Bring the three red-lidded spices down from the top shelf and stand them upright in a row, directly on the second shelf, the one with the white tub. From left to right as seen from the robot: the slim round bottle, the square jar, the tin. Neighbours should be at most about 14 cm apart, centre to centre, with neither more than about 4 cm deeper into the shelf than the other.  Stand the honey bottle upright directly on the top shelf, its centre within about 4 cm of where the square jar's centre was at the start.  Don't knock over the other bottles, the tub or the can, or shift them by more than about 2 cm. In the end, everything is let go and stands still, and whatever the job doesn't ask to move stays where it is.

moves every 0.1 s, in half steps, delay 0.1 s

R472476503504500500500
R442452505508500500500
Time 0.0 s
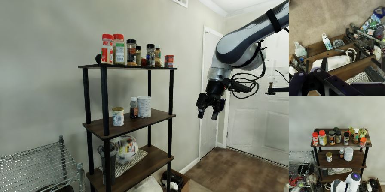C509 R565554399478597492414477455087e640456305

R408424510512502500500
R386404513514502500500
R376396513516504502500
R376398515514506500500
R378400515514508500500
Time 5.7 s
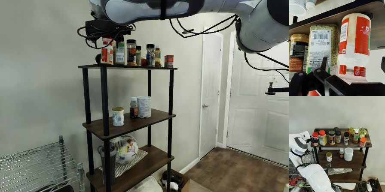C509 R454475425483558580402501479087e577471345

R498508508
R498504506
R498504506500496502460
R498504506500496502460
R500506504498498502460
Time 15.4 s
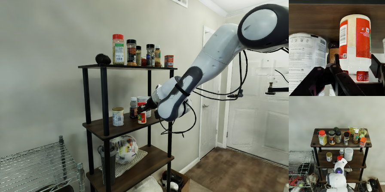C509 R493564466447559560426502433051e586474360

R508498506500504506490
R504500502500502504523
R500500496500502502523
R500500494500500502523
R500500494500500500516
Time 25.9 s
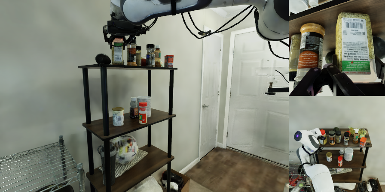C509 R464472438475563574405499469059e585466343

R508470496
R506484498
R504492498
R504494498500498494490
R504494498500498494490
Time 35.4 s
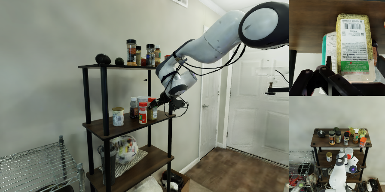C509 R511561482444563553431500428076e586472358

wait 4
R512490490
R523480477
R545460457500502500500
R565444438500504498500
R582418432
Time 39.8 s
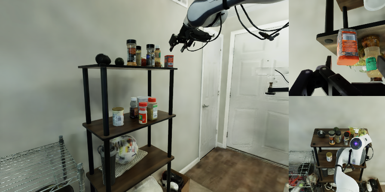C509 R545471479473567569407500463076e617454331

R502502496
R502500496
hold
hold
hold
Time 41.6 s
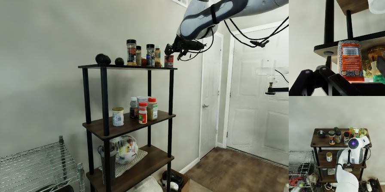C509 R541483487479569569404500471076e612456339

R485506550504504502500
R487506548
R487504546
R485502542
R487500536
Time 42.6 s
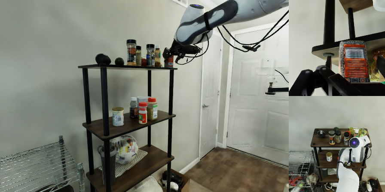C509 R540486493479568570404500471073e609458345

R492494520502502502460
R494498514502502500460
R496498508502502500460
R498498502502502500460
R502498500500500500460
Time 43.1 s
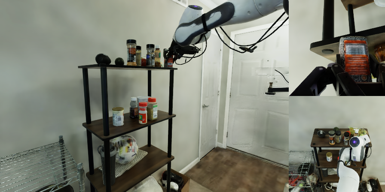C509 R539485496479567571404500472047e608459347

R502500498500500498460
R502500496
R502500496
R502498496
R502498496
R502492496
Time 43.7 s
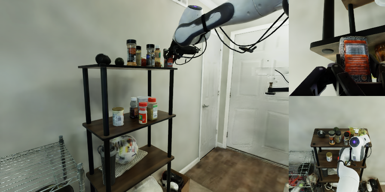C509 R539485496479567571404500472047e608459347

R502484496
R502470496
R502458496
R502466496
R500478496
R498492496
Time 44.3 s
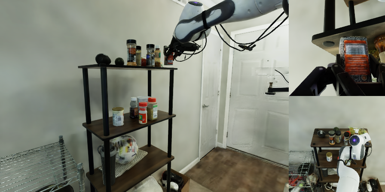C509 R539480496480566572404500473047e608459347

R498498496
R498500496
R498500496
hold
hold
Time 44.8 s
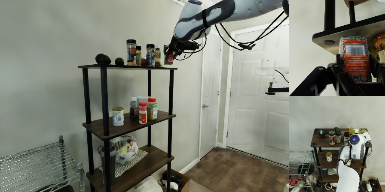C509 R539480495480567571404500473047e608459347

hold
hold
hold
hold
hold
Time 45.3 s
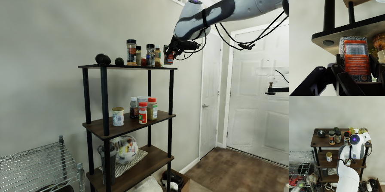C509 R539480495480567571404500472047e608458346

R511494476
R523490449
R536490421502498500490
R548496399500496500490
R555502383
R549534395502496500490
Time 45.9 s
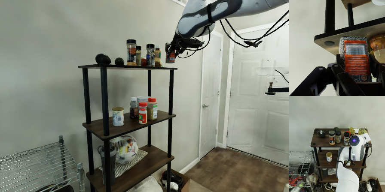C509 R542477487479568570404500471047e612456340

R542566411
R532592429504496500490
R523608451
R517612468
R515608478506502502490
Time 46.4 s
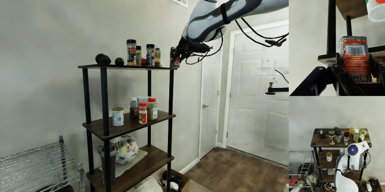C509 R546491477477568569405501468047e618454330

R516578484506504502490
R514574486506504504490
R512576488506502504490
R508590490506502504490
R506574492
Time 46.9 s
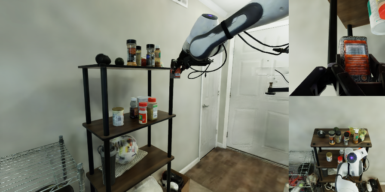C509 R548506476478568570405501469047e618454331

R504580492502500504490
R502582492
R502590492502498504490
R502572492
R500576492502496504490
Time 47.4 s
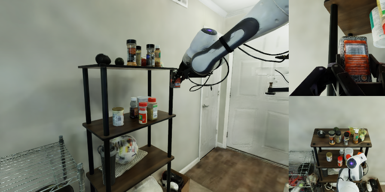C509 R548521477477568570405502468047e616455334

R498580494502494504490
R498590494502494504490
R498574494502494504490
R494576500502494504490
R490578504502492506490
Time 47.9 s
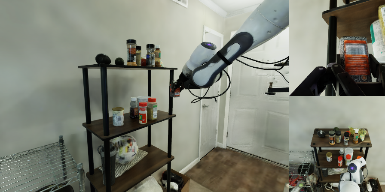C509 R548534478475569568407502465047e613456340

R486586510502490506490
R488570506502492504490
R482568516502492504490
R475566525502490504490
R469568537504488504490
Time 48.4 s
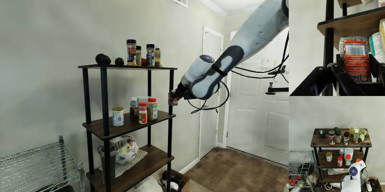C509 R546548480472569567408501461047e609459349

R475552535504490504490
R467550545504488504490
R459548551504488504490
R451548559504486506490
R459536549504488506490
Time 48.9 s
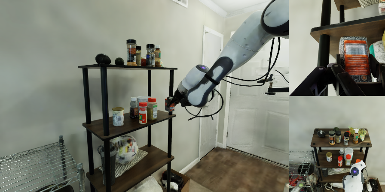C509 R541559487469569565411501455047e606465360

R461536545504490506490
R465532541504492506490
R467528535506492504490
R467524531506492504490
R473518523504492504490
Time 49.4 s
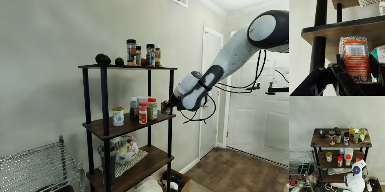C509 R536567495466569564412501452047e605473371

R476516515504494504490
R482514508504494504490
R486514504504496504490
R488514500504496504490
R488514500504496504490
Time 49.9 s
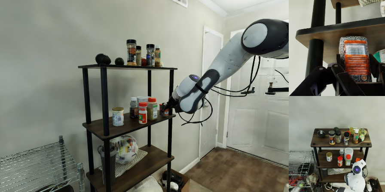C509 R534571498464569563413500451047e604476375

R488514500504496502490
R490508498504496502490
R490504498506496502490
R492502494
R494502494
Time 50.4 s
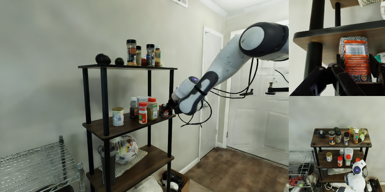C509 R533572499464568563413500450047e603478376

R494502492
R494502492
R496502492
R498502492500498502517
R502502494500500500517
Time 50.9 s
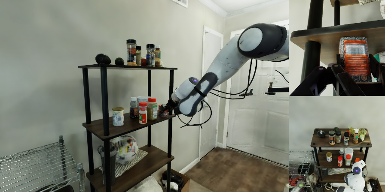C509 R532572499463567564414501449047e603478376

R504502494498500500517
R504502494498502502511
R504502494
R504500496
R504498496
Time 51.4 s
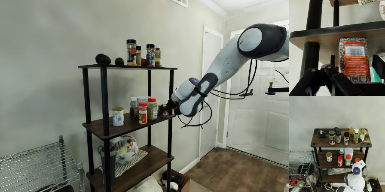C509 R532573498462567564414501449064e603478376

R504498498
R502496498
R500496498
R500496498
R500496498
R500496498
hold
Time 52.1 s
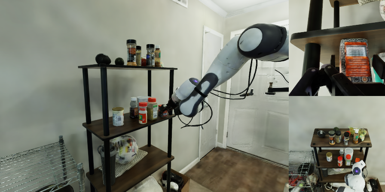C509 R533573498462567564414500450064e603478376

hold
hold
hold
hold
hold
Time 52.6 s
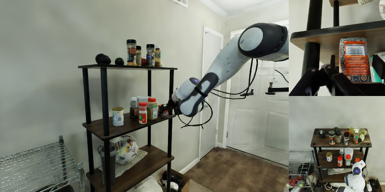C509 R533572498462567564414500449064e603477375

R508490486
R517480472
R533460445498502498500
R544442423496506496500
R540420401494510494490
R533404383490514494490
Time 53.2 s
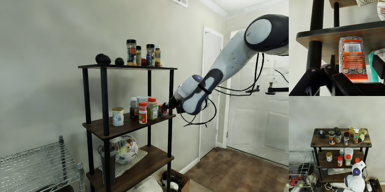C509 R536566491463568564413500450061e605471367

R501396380490514494493
R471394383490514496500
R439400391494514498500
R420410402498514500500
R418432428502516502500
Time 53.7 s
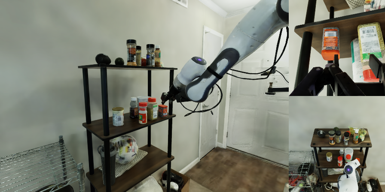C509 R529547470469571563410500456054e607459348

R423448450504518502500
R423458470506518504500
R442468491506514502500
R434472498508516504500
R424474498510520504500
